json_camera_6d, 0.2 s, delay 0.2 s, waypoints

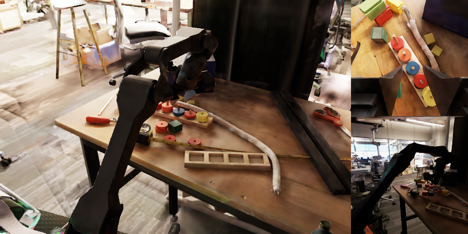R 11 -51 1014, -24 56 79, 87 -24 44, 43. Camera 519, 0 -87 -50
{"arm": {"position": [0.011, -0.051, 1.014], "rotation": [-0.436, -0.790, 0.430, 0.867, -0.242, 0.435], "gripper": 0.043}}

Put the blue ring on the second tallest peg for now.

{"arm": {"position": [0.012, -0.046, 1.017], "rotation": [-0.437, -0.789, 0.433, 0.868, -0.242, 0.434], "gripper": 0.043}}
